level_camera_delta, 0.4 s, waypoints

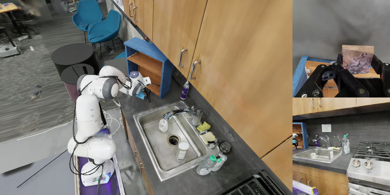R -7 986 986, 22 91 36, -86 1 50, 59. Camera 1160, 0 73 68, 100 0 0

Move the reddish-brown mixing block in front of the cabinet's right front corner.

R572495443503515498460
